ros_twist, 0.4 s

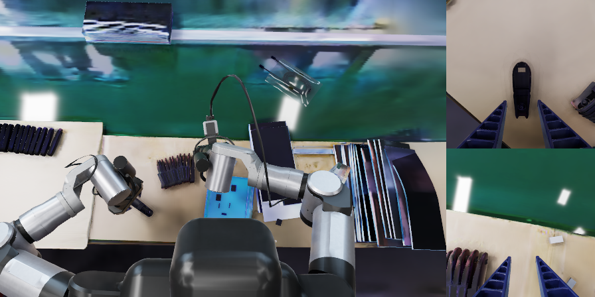R 455 15 60, 50 13 -85, 18 -98 -5, 32. L 279 259 57, 0 0 -100, 83 -56 0, 41. Camera 76 -20 1268, 30 0 -95, 1 -100 0

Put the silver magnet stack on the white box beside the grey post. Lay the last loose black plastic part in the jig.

right_twist: {linear: {x: 0.063, y: -0.095, z: -0.017}, angular: {x: -0.09, y: -0.06, z: 0.29}}
right_gripper: {position: 0.033}
left_twist: {linear: {x: 0.000, y: 0.000, z: 0.000}, angular: {x: 0.00, y: 0.00, z: 0.00}}
left_gripper: {position: 0.042}
